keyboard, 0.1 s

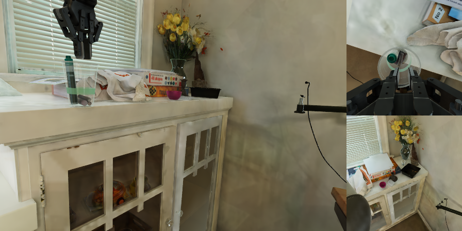R -225 -59 496, 2 100 6, 32 -6 95, 18. Camera 466, 1 17 98, 100 -6 0

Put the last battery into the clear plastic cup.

> d14 r1 w18 z34
